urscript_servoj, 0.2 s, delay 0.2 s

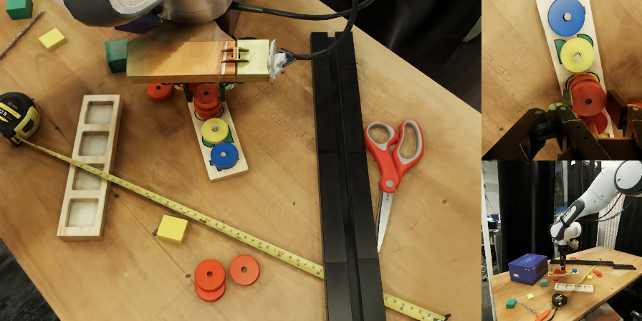R joints -1 33 -5 -100 4 132 -47, 662 -67 56, -1 -1 -100, -62 78 0, 35. Camera 406 -336 568, 35 29 -89, 61 -79 -2
servoj([-0.0254, 0.5713, -0.0843, -1.7434, 0.0701, 2.3080, -0.8132])
rq_move(143)

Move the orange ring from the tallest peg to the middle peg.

servoj([-0.0267, 0.5810, -0.0836, -1.7405, 0.0719, 2.3171, -0.8147])
rq_move(255)
